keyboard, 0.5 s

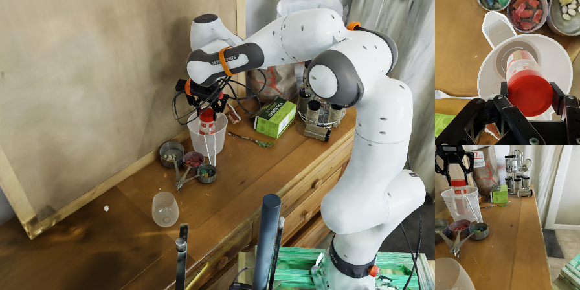R -34 943 1083, -1 100 -1, -94 -1 35, 52. Camera 1091, 0 71 71, 100 0 0

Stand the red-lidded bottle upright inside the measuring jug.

> f13 x41
